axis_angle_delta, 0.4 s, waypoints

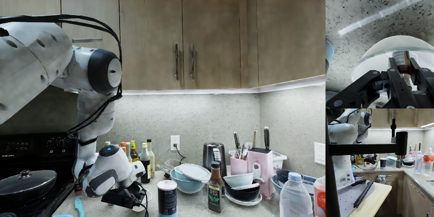R 636 99 45, 55 1 -84, -3 100 -1, 22. Camera -2 -307 477, 92 39 0, 39 -92 -2

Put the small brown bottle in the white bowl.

position: 0.4 -0.1 0.2; rotation: 0.26 -0.85 -0.46 1.0; gripper: 4.5
